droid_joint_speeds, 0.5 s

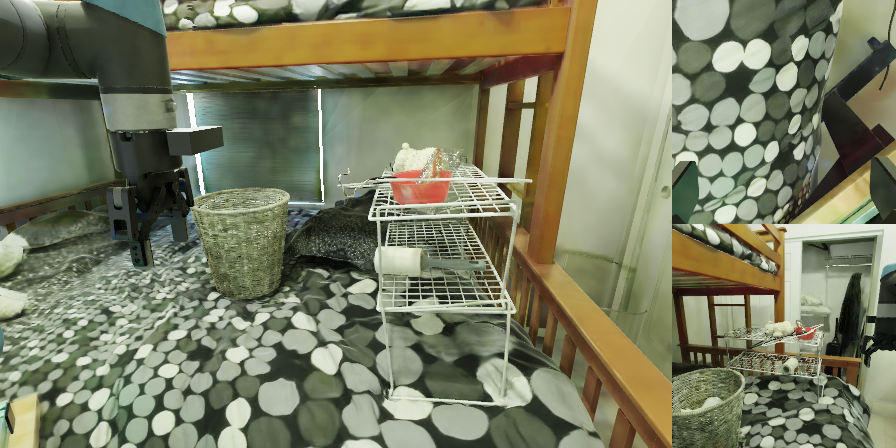R joints -204 -116 117 -90 -89 17, 333 4 352, 0 2 -100, -66 -75 -1, 85. Camera 256 -495 528, 56 77 -31, 81 -59 -2

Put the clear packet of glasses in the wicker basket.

[0.01, 0.22, -0.28, -0.04, 0.08, -0.19, 0.00]
